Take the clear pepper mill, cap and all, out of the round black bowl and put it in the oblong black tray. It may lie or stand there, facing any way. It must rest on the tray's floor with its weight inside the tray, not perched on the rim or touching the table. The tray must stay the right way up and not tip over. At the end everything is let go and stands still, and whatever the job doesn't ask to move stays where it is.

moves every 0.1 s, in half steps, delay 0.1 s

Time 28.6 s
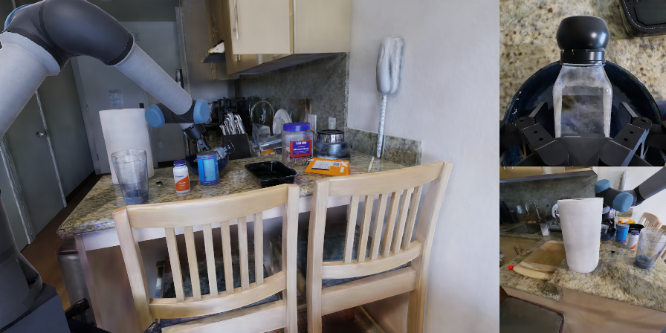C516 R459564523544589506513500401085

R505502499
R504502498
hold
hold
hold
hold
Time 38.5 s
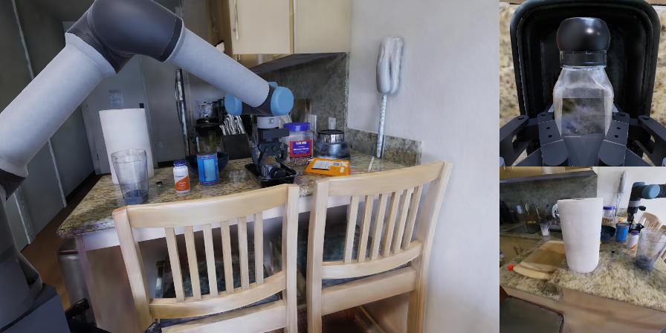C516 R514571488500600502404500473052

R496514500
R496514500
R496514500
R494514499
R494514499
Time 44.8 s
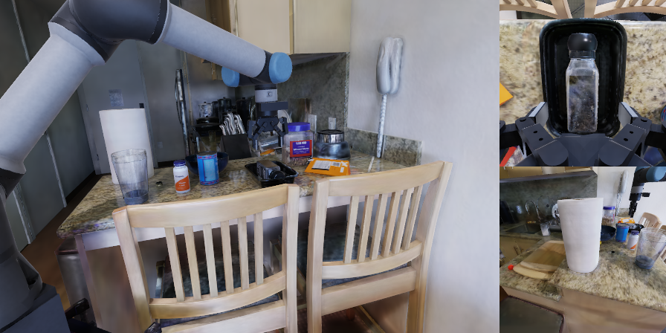C516 R513550488500600501404500473085

hold
hold
hold
hold
hold
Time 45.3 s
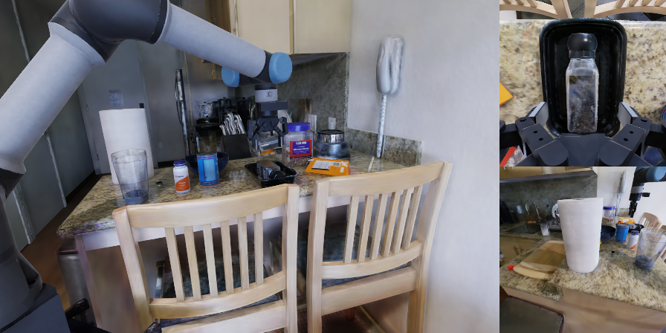C516 R513550488500600501404500473085

done
